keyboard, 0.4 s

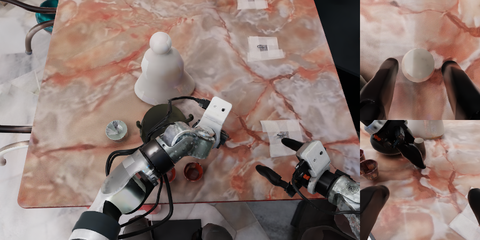R 209 603 188, -63 43 65, 72 1 69, 75. L 89 681 280, 28 83 48, 87 -1 -50, 47. Camera 1059, 0 91 41, 100 0 0

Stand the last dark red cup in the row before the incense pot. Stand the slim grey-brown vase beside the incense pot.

L> a1 r16 s5 z3
